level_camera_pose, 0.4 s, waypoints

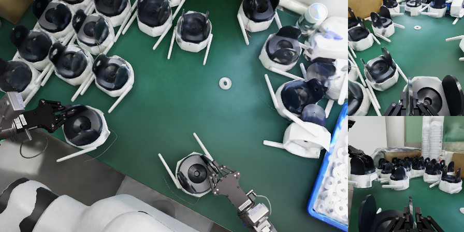R 104 813 36, -61 -1 79, 79 1 61, 11. L -286 782 183, 78 50 38, 43 1 -90, 11. Camera 965, 0 98 21, 100 0 0
R526703259439499579579501561011 L429696296578550538543501410011

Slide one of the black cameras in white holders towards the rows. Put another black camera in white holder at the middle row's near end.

R520703266416500555555500584000 L407698300553550568579500438000
